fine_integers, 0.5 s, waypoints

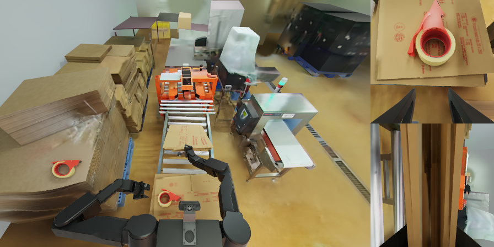R 685 -19 990, 88 27 -38, 39 2 92, 29. L 257 258 1069, -1 -61 -79, -100 0 1, 45. Camera -73 45 2155, 67 -4 -74, -2 -100 3
68527,-1873,99042,13822,17008,12265,2923,25706,25803,106940,18420,-18418,6173,4470

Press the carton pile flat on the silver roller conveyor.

70303,-2722,100525,13794,16370,12349,0,25706,25786,106940,18436,-18429,6155,4506
